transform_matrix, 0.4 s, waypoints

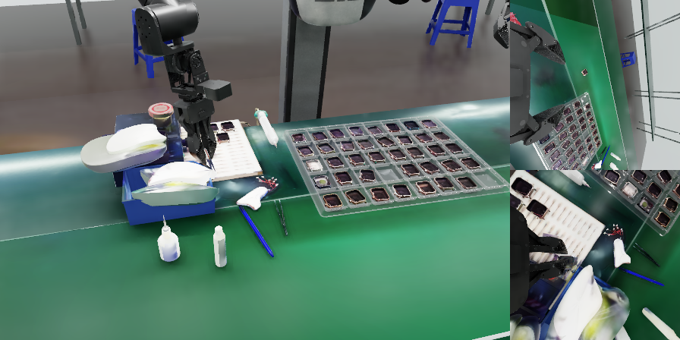R 283 -414 40, 18 12 -98, 57 -82 1, 11. L 267 459 247, 76 -28 -59, -36 -93 -2, 92. Camera 1150 -482 650, -78 18 -60, 22 98 0
right matrix: 0.802 0.570 0.179 0.283 0.558 -0.822 0.117 -0.414 0.214 0.006 -0.977 0.040; gripper: 0.011
left matrix: 0.546 -0.362 0.756 0.267 -0.233 -0.932 -0.278 0.459 0.805 -0.024 -0.593 0.247; gripper: 0.092

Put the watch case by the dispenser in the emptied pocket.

right matrix: 0.802 0.572 0.174 0.280 0.560 -0.820 0.117 -0.414 0.210 0.004 -0.978 0.028; gripper: 0.000
